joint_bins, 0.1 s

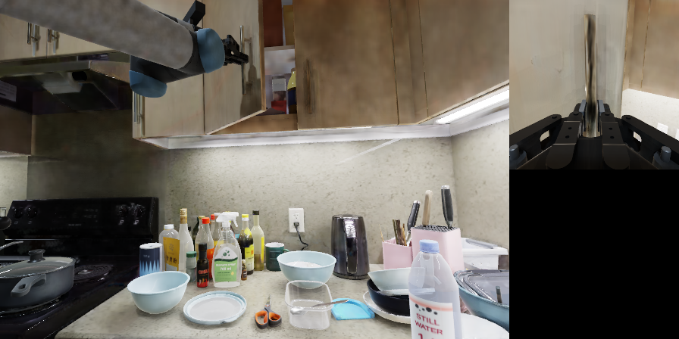R joints -172 -99 87 -168 -119 0, 533 84 738, 93 -36 -1, -36 -93 0, 12. Camera -27 -308 371, 84 53 7, 54 -84 -3

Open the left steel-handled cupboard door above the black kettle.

128 128 129 127 128 127 0
